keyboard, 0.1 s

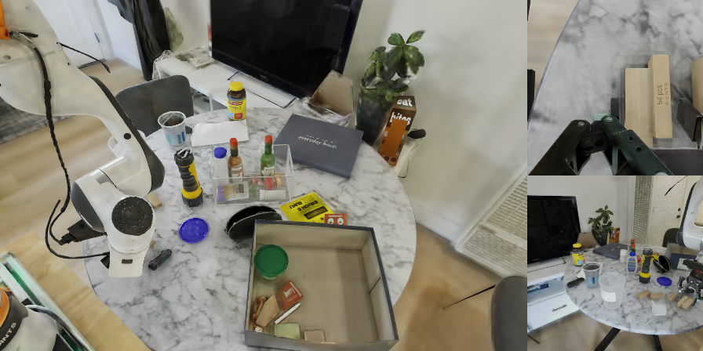R -356 723 421, -39 87 30, 61 0 79, 58. Camera 743, 1 71 71, 100 -2 0

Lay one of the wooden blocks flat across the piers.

> x1
